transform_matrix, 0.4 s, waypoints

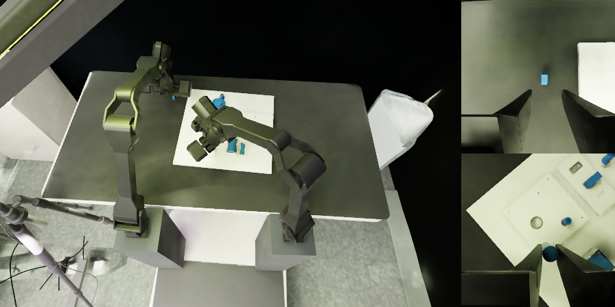R 283 30 78, 26 26 -93, 70 -71 0, 12. L 519 202 61, 37 -3 -93, -9 -100 0, 32. Camera -190 -45 887, 47 0 -88, 3 -100 1
right matrix: 0.662 0.701 0.264 0.283 0.651 -0.713 0.260 0.030 0.370 0.000 -0.929 0.078; gripper: 0.012
left matrix: 0.924 -0.087 0.372 0.519 -0.081 -0.996 -0.032 0.202 0.374 0.000 -0.928 0.061; gripper: 0.032

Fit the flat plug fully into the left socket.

right matrix: 0.644 0.720 0.257 0.282 0.669 -0.694 0.266 0.046 0.370 0.000 -0.929 0.066; gripper: 0.000
left matrix: 0.923 -0.088 0.375 0.520 -0.078 -0.996 -0.040 0.204 0.377 0.008 -0.926 0.061; gripper: 0.033
